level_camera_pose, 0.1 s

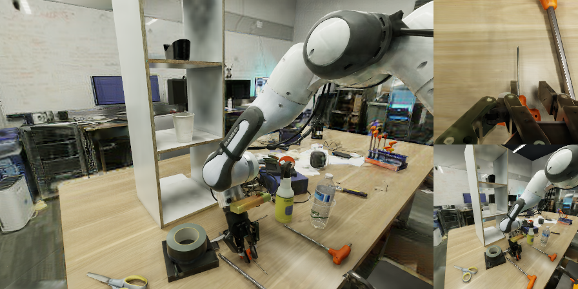R 102 529 530, 32 83 -46, -80 -2 -60, 26. Camera 551, 0 29 96, 100 1 0
R526632382532583454420498440026

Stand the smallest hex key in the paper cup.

R525635384533584456420500440017
